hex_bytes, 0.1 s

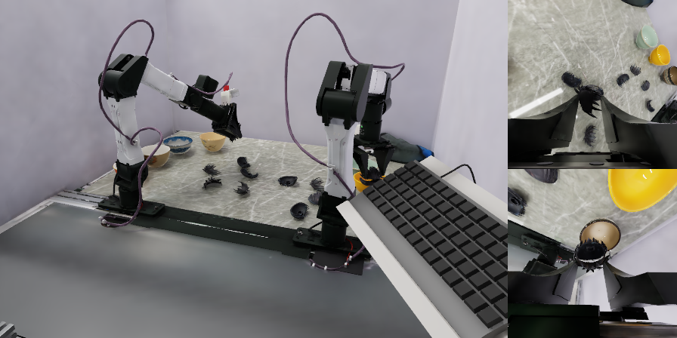R 335 443 1015, 0 100 1, 95 0 31, 55. L -64 443 1341, 75 54 39, 61 -33 -72, 46. Camera 592, 0 40 92, 100 0 0

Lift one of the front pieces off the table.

7E281B8188077FB8326DD83D87981678185E83E8BD
